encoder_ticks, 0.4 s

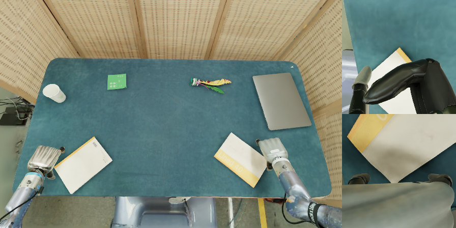R joints 35 -65 1 -94 -35 45 -50, 354 -417 43, -20 -4 -98, 97 16 -20, 99, tips -15 69 134, -26 160 142, -33 74 91, -46 79 77, -59 77 63. L joints -20 -68 3 -91 62 56 34, 292 473 47, -20 -1 -98, 98 1 -21, 96, tips 8 79 128, 13 165 132, 34 86 85, 42 90 61, 55 91 48. Camera 222 -6 854, 36 0 -93, 3 -100 1
2449,1309,2054,977,1650,2565,1485,99,-15,69,134,-26,160,142,-33,74,91,-46,79,77,-59,77,63,1816,1276,2080,1015,2756,2685,2439,96,8,79,128,13,165,132,34,86,85,42,90,61,55,91,48

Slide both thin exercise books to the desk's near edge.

2438,1262,2049,1011,1639,2581,1485,99,-15,69,134,-26,160,142,-33,74,91,-46,79,77,-59,77,63,1826,1228,2083,1056,2761,2694,2444,96,8,79,128,13,165,132,34,86,85,42,90,61,55,91,48
